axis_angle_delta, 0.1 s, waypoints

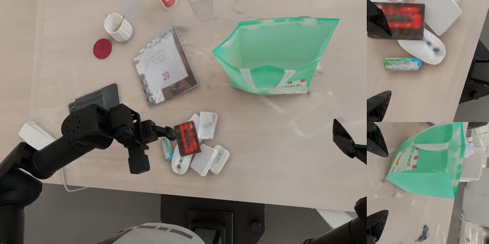R 381 -441 216, 76 32 -57, 39 -92 1, 92. L 284 95 56, -25 -9 -96, -32 95 0, 92. Camera 297 -200 851, 8 26 -96, 2 -96 -26

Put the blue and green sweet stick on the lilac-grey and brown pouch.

left position: 0.0 0.0 -0.1; rotation: -0.29 -0.29 0.91 0.4
